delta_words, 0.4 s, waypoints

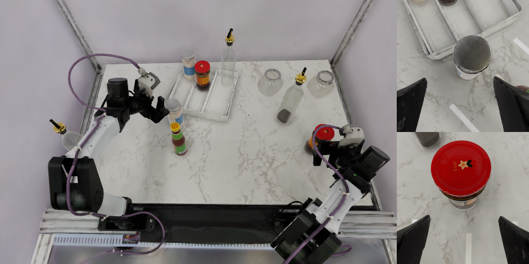R 409 839 394, -2 46 89, 100 0 2, 84. L -187 774 564, 61 49 62, 72 -1 -69, 84. Camera 949, -5 87 50, 100 5 0

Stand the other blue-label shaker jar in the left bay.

R right 0 open 1 L left 6 down 28 near 20 tipaway 1 cw 7 tipright 1 open 1
